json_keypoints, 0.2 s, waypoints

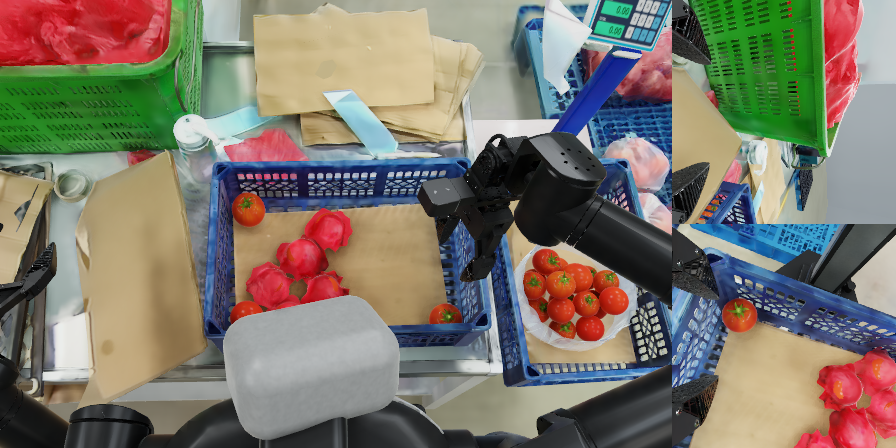R 343 -240 422, -27 20 -94, 92 33 -19, 75. L 377 455 509, 90 -34 -26, -35 -94 1, 92. Camera 12 -26 1397, 38 -1 -92, -2 -100 1
{"right": {"points": [375.5, -264.6, 535.4, 299.2, -256.0, 431.5, 387.4, -224.5, 413.2]}, "left": {"points": [268.1, 496.0, 540.0, 356.7, 402.1, 509.9, 396.4, 507.2, 508.8]}}

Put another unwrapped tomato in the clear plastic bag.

{"right": {"points": [376.2, -178.5, 520.5, 293.9, -168.4, 421.4, 377.3, -124.0, 403.4]}}
